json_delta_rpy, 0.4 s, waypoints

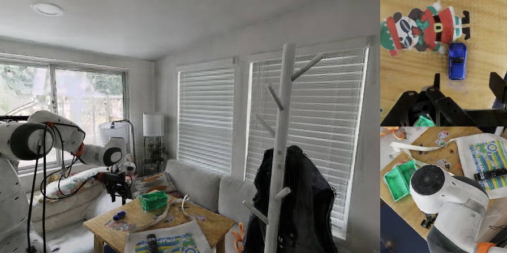R 415 241 85, 0 -1 -100, -37 93 0, 65. Camera -36 -735 621, 70 71 -13, 71 -70 2

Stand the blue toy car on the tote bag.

{"arm": {"position": {"x": -0.1, "y": -3.0, "z": -68.8}, "rotation": {"roll": 0.1, "pitch": 0.1, "yaw": -0.5}}}
